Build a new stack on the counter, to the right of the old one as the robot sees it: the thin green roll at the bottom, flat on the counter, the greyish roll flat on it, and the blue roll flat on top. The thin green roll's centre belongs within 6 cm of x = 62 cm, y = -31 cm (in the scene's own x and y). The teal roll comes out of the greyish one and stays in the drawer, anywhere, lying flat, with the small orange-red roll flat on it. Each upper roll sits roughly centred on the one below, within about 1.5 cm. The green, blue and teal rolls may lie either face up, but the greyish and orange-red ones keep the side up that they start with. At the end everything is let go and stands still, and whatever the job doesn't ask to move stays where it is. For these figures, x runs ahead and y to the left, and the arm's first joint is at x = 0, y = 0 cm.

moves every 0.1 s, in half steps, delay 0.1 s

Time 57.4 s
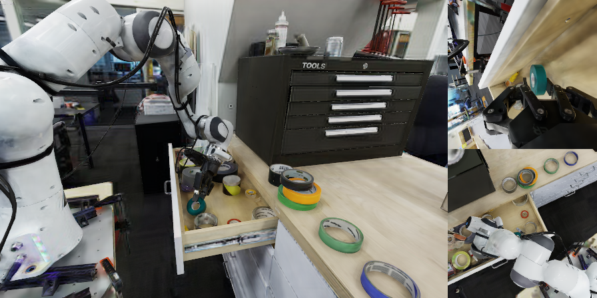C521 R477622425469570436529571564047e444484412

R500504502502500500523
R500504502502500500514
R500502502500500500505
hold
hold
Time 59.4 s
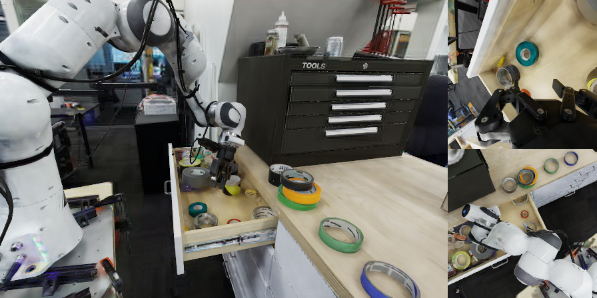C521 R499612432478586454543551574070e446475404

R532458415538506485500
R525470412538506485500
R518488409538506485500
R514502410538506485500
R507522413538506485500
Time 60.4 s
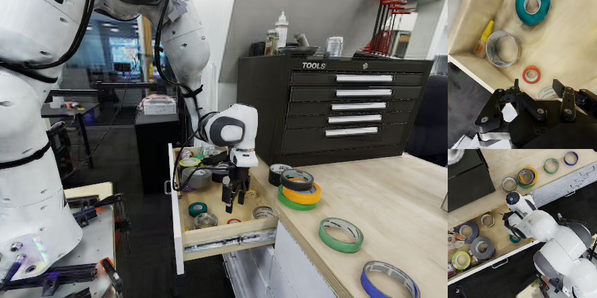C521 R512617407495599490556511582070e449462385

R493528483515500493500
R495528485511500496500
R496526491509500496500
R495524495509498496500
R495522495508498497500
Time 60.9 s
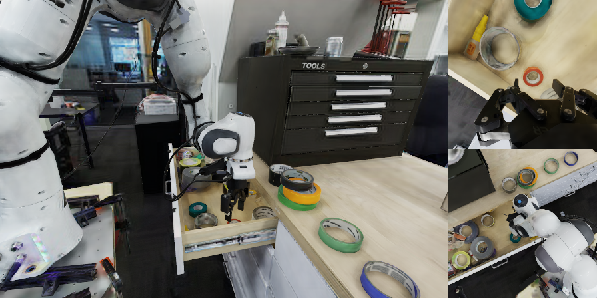C521 R512622406498600497558504582070e453463383

R495522493508498497500
R494520491506498497500
R496518491506498499500
R496514491
R497508492
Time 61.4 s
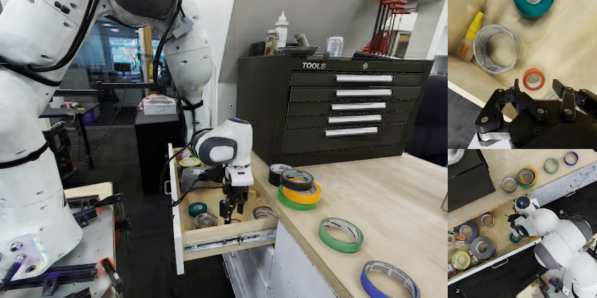C521 R512626405499600499558502582070e455466383

R499502494
R499500496
R499498496
R499498494
R497500494
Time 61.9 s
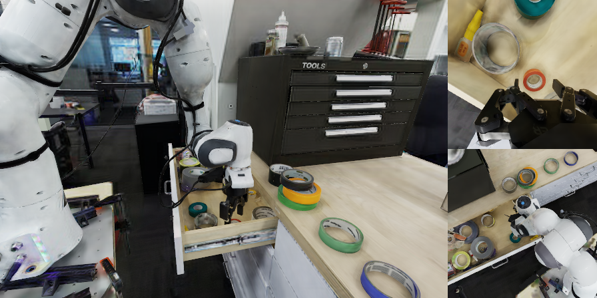C521 R512627405499600500557501582070e456466382

R495500497
R496500499
hold
hold
hold
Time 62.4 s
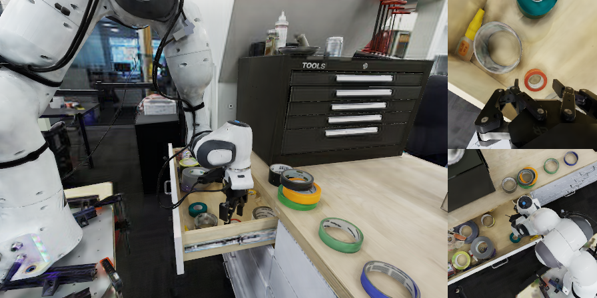C521 R511627405499600500557500582070e456467382

hold
R502510502
R503524504
R503534504
R505542503
R507536503
R511526504
R511516504
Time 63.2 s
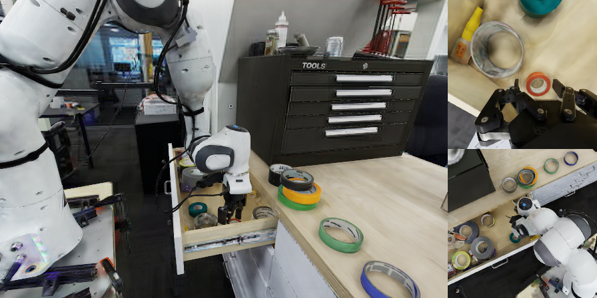C521 R510631404499600500557500582070e458469383

R511508506
R511506506
R511506504
R509506503500500500460
R504506501500500500460
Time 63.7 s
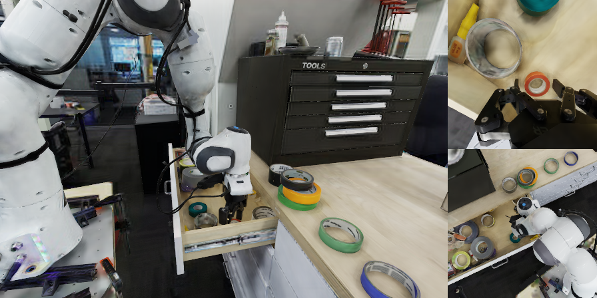C521 R512632405499600500557500582068e458470383

R502506500500500500460
R500502500500500500460
R500502500500500500460
R500502500500500500460
R500502500500500500460
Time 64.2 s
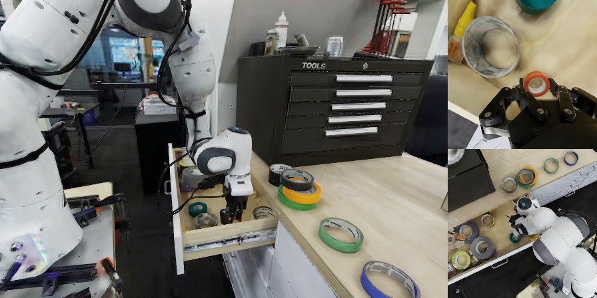C521 R512632405499600500557500582053e458470383

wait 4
R498472500500492500490
R498442500500484500490
R491416508500472500490
R480390512500462500490
R459382520498454502490
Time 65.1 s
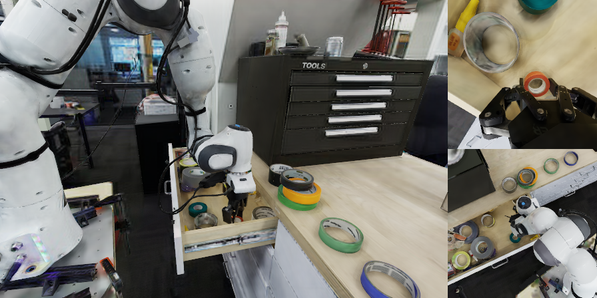C521 R514628407501600502548498588053e456467382

R441382521498450502490
R421398526496446503490
R412416530496444501490
R402438532496442501490
R398456532494442501490
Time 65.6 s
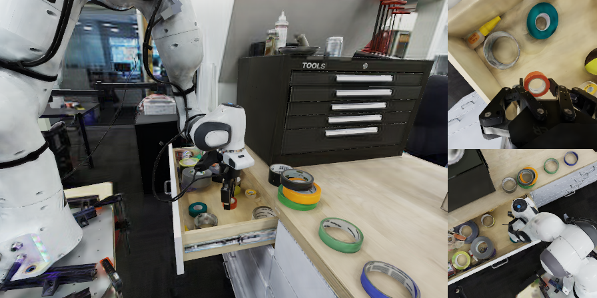C521 R504614416499600503517497598053e448457380

R396472531494444499490
R398484532496446499490
R404498529495448497490
R409508526497452496490
R437504513497466496490
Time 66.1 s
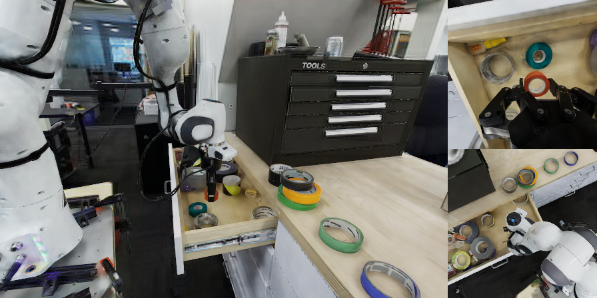C521 R487615424497600501485499599053e443455382

R449514509499478496490
R460522505499486496490
R462530505499490496490
R470526501497494496490
R479524498497496494490
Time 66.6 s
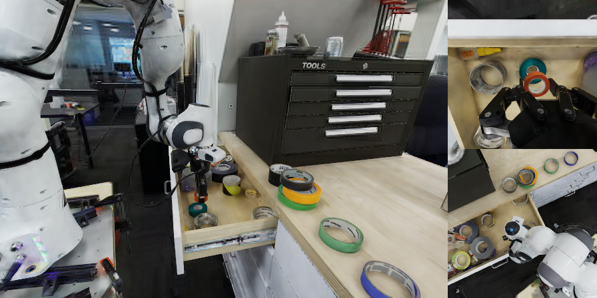C521 R479620427497600501475498597053e443457386

R489522496497498494490
R495518497
R497516496
R500514498
R500514500
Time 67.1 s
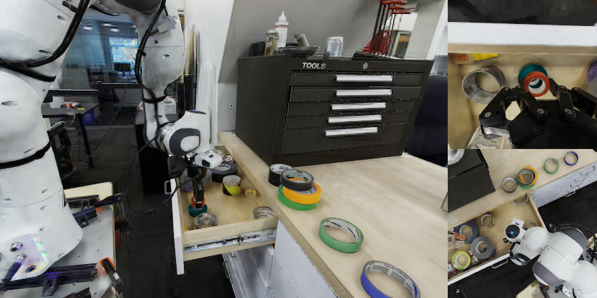C521 R477624427497600501473498596053e444460389

R500514502
R498512502
R500506502
hold
R502496500
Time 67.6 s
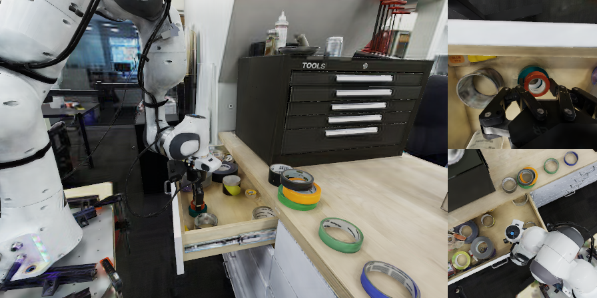C521 R477627427497600501473498596053e446462391

R502494500
R502494500
R500494500
R500494500
R500494498
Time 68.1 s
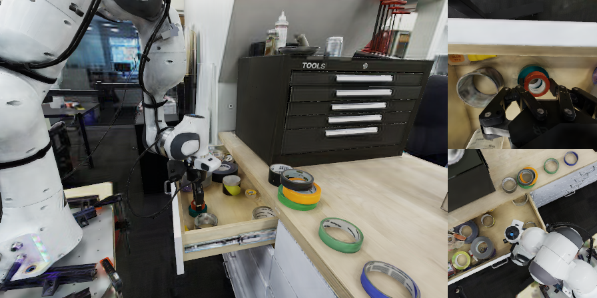C521 R477627427499600500473500596053e445462392

R500494498
R500494498
R500494498
R498494498
R498494498
R498494498
R497496496
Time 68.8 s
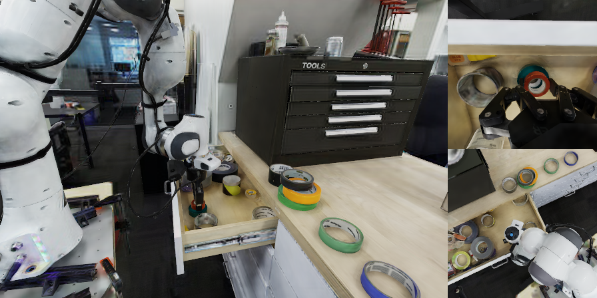C521 R478627427500600500474500597053e445462392

R495498497
R495498497
R497500496
hold
hold
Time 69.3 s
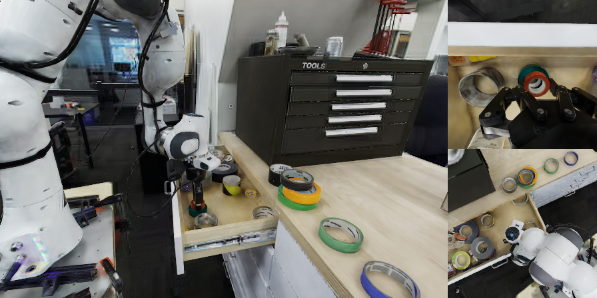C521 R477627427499600500474500597053e444462392

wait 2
R502504498
R503508493
R503508493
R503508493
R502508498500500500514
R502508500502500500513
R502506500502500500513
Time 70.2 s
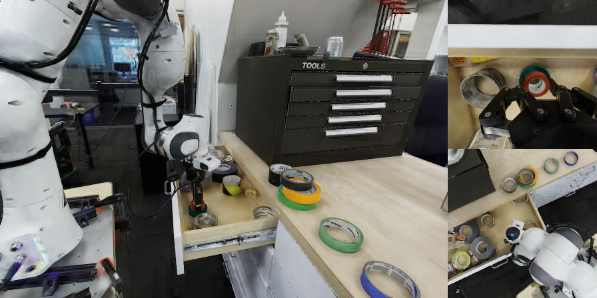C521 R477627426499600500474500597058e444462392

R502506500502500500508
R502508500
R502506500
R502506500
R502504502
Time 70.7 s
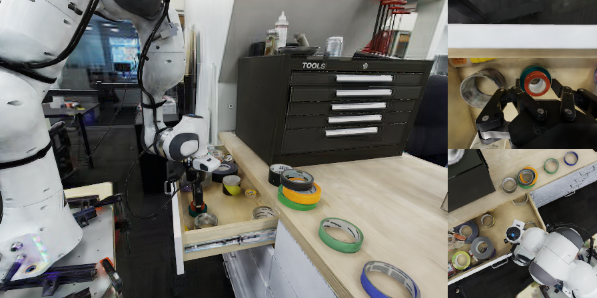C521 R477627426500600500475500597066e445462392

hold
hold
R503500504
R503470504
R502442502
R506414491498500500472
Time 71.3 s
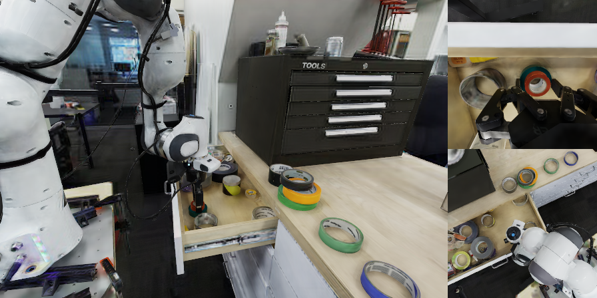C521 R478627426500600501475499597066e444461390

R510394476498500502472
R516394452496514503475
R521402435496528503484
R523434423496538503493
R518462428499540504500
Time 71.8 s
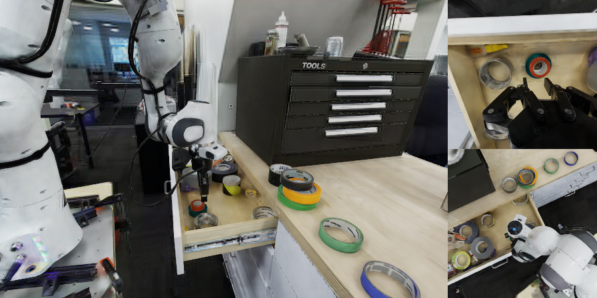C521 R485614422501600501481499598038e441453382

R509484437499536504500
R502504453499532504500
R496514468499528504500
R493518483498524502500
R492522491500520502500
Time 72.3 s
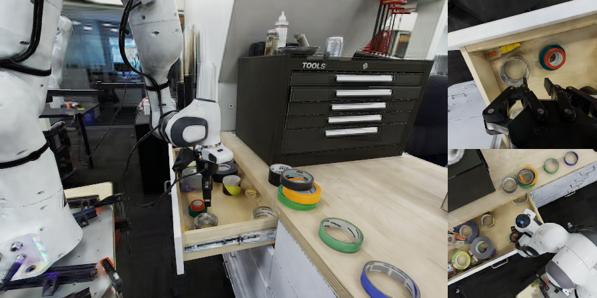C521 R489613412500600500498500600038e441451378

R495522495500518502500
R497522496500518502500
R499520496500516500500
R502516498500516500500
R502514500500514500500
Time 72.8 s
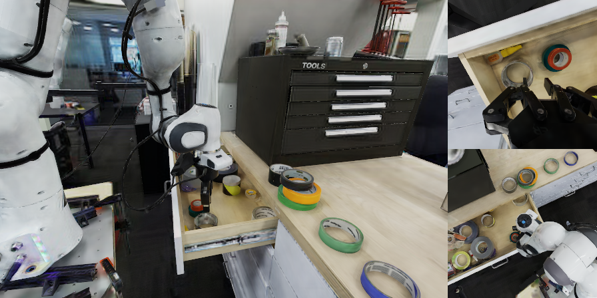C521 R488616410499600500504500600038e443453379

R501512504500512500500
R501508506500510500500
R499506506500508500500
R499504506500508500500
R499502506500508500500
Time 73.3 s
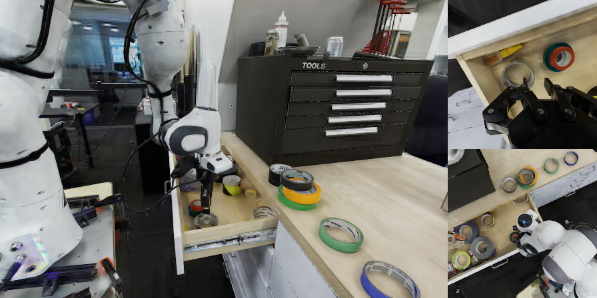C521 R488618409499600500505500600038e444454379

R499500506500508500500
R499500506500508500500
R499500506500506500500
R497500505
hold
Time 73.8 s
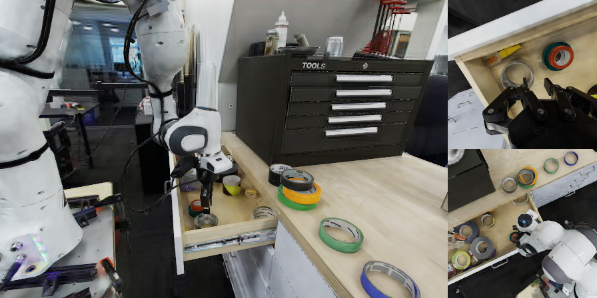C521 R489618410499600501508499600038e444455380

hold
hold
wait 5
R499520496
R501542494
R501556496
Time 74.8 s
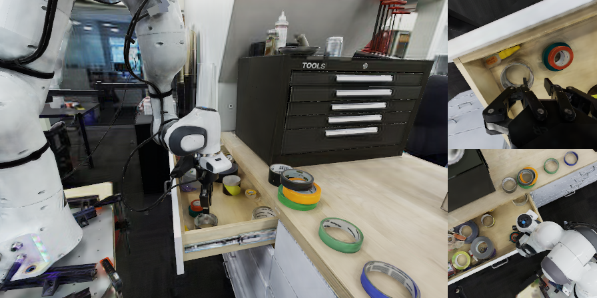C521 R488619410499600500509500600038e445456381

R504564497
R504550501
R507532503
R507514505
R507502505
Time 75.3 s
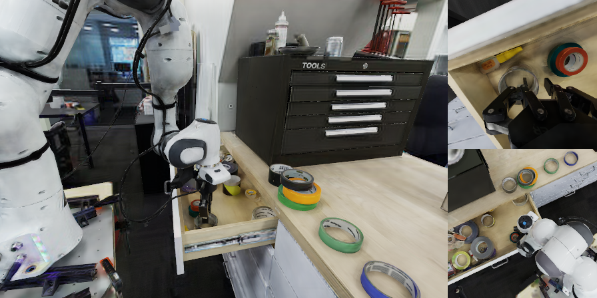C521 R488627409499600500509500600038e450461384

R505498503500500498462
R504498501500500500462
R502498502500500500465
R500498502500500500474
R500500500500500500483
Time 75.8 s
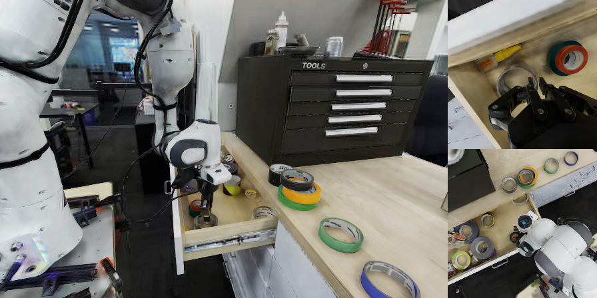C521 R489627410499600500509500600007e450462384

R498500500500500500493
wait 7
R500470498
R500442498
R503412495
R503392491
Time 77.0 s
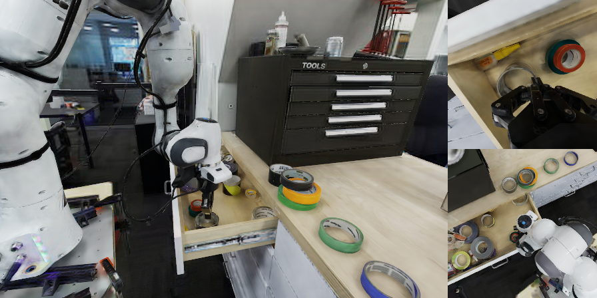C521 R490624410500600501509499600003e447459383

R504380487
R507378481
R512382476
R517386471
R525394467
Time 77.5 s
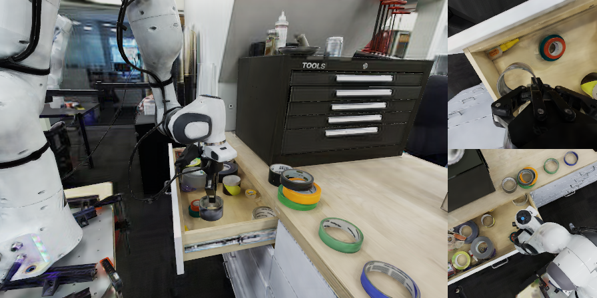C521 R494606410501600500511500599003e437449375

R530400464
R538406463501494504497
R546410463501494504497
R556416462501494504497
R562422461
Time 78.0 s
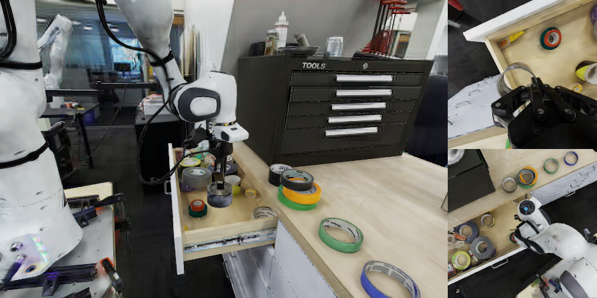C521 R502590405500600500511499599003e429443368

R566428458
R569434455
R573440453
R574444450
R578448450
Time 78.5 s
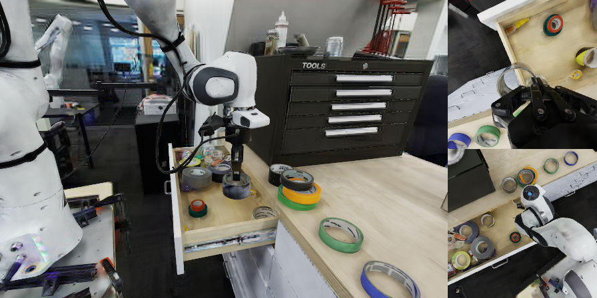C521 R515579398501600500510500599003e427441365

R580454449
R582460449
R584468448
R586474446499492504497
R588478446499486504497
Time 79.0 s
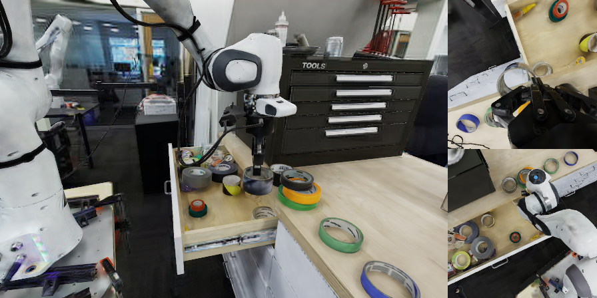C521 R528571389501600500510500599003e431442363

R589482443501482504497
R591486443501478504497
R591488441501478504497
R591490441501476506497
R591494439501476506497
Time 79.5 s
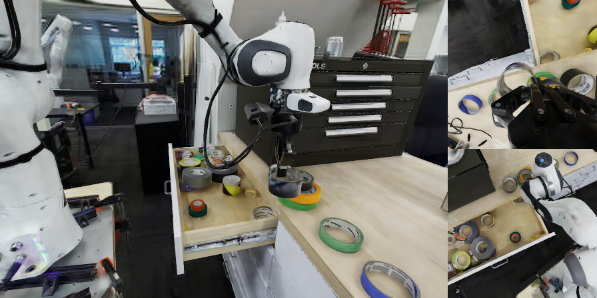C521 R542568381502600500501500600003e437446362

R591498439501474504497
R592506437501474504497
R590510437501474504497
R586522438501476506497
R581530443501478506497
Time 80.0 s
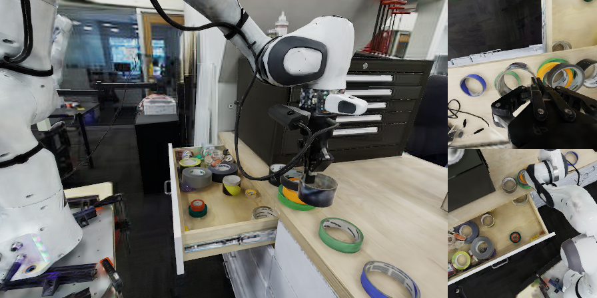C521 R557567370501600500488500599003e447452361

R565530454501482504497
R549536465501484504497
R534538476503486504497
R525536481503486504497
R521532482503488504497
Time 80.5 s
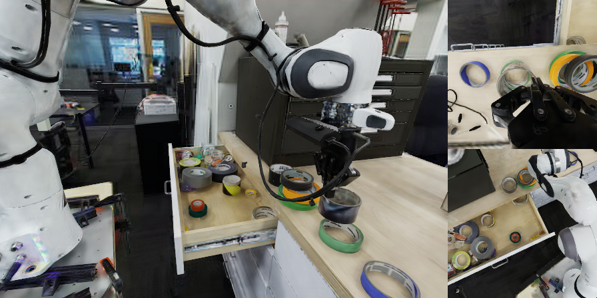C521 R566574364500600499479501598003e456459360

R521526482502490502497
R520520484504492501497
R516518485504494499497
R514518487504494499497
R512520490504494499497
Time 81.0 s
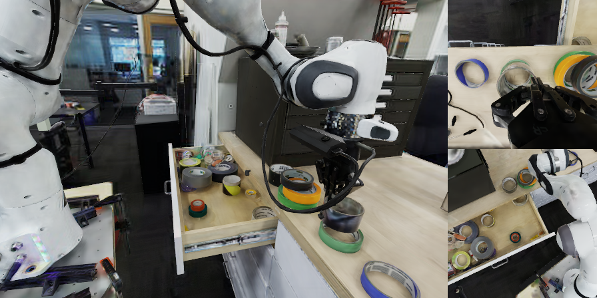C521 R567578363499600499477501597003e459462360

R512520490504494499497
R512516490504496499497
R512510490504496499497
R513504492504496499497
R513502492504496499497
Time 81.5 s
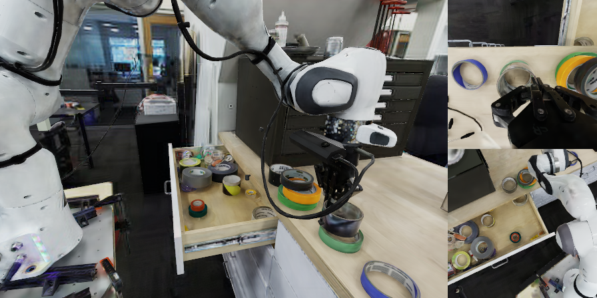C521 R567580363498600498476501597003e460463360

R512500490504496499497
R510502490504496499497
R508502490
R505502493
hold
